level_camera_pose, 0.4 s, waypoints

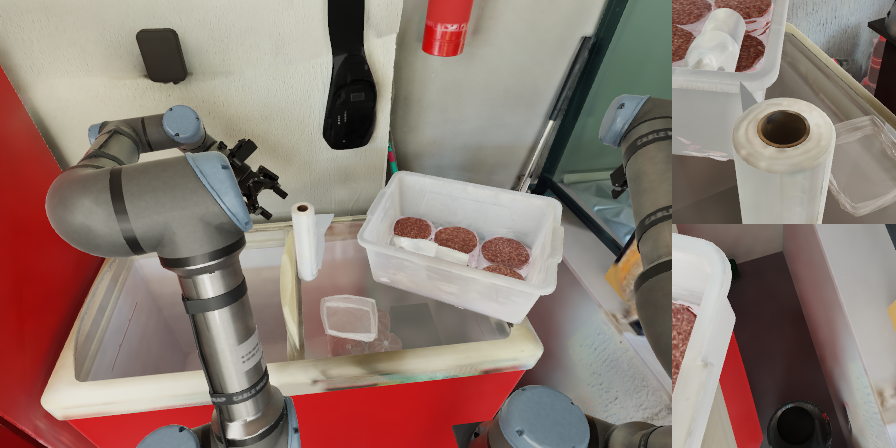R 628 483 623, 6 95 30, 98 0 -18, 88. L -146 613 751, 77 57 -28, -34 0 -94, 88. Camera 856, 0 67 75, 100 0 0
R657621406506595530598500482088 L463653438577557472466500406088

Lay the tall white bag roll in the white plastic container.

L453667442586541471468500405088
